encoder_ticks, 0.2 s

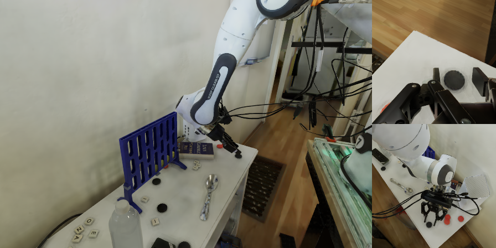R joints -12 54 -4 -104 -26 112 -15, 370 -214 38, -72 -26 -64, -35 94 1, 49. Camera 326 569 503, 32 -85 -42, -93 -36 1
1910,2661,2003,869,1755,3325,1876,49

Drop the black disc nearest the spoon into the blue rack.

1908,2679,2001,865,1752,3347,1883,49
